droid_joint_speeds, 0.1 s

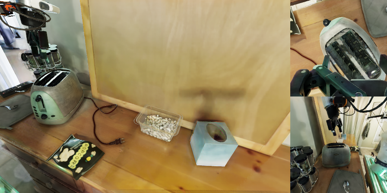R joints 1 -14 10 -119 2 90 24, 403 89 290, -22 -5 -97, 21 97 -10, 85. Camera 65 -563 533, 74 35 -57, 46 -89 6

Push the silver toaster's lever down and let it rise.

[0.04, -0.64, -0.12, -0.79, -0.01, 0.48, -0.79, 0.51]
